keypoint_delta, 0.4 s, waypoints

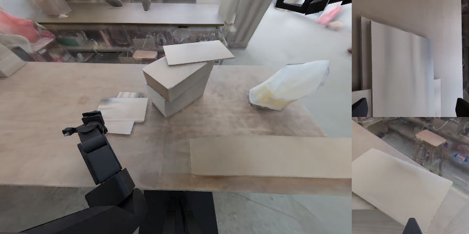R 296 74 417, -65 39 65, 71 1 70, 0. L -410 456 258, -45 47 76, 2 -85 53, 75. Base. Camera 526, 0 86 50, 100 0 0

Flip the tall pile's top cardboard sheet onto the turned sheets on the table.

R500500500500500500500500500 L519431478538463516472464523 B500500500
